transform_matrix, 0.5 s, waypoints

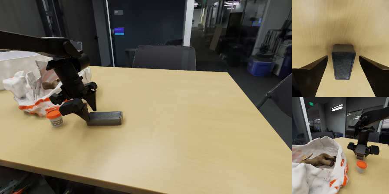R 421 125 37, 17 -25 -95, 81 59 -1, 67. Camera 170 -320 339, 71 54 -45, 60 -80 -2
matrix: -0.565 0.806 0.174 0.421 0.765 0.592 -0.253 0.125 -0.307 -0.010 -0.952 0.037; gripper: 0.067

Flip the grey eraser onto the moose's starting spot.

matrix: -0.561 0.809 0.178 0.424 0.770 0.588 -0.247 0.120 -0.304 -0.002 -0.953 0.015; gripper: 0.061
